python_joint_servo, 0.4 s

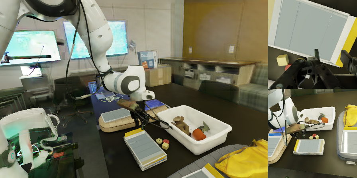R joints 5 33 9 -120 -12 154 4, 555 152 120, 0 -1 -100, -33 94 -1, 45. Camera 299 -452 546, 34 89 -29, 92 -38 -7
arm.servo_j([0.093, 0.583, 0.161, -2.100, -0.213, 2.681, 0.070])
arm.gripper.move(0.045)

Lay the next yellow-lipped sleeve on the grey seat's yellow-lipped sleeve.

arm.servo_j([0.219, 0.632, 0.122, -2.085, -0.175, 2.719, 0.314])
arm.gripper.move(0.046)
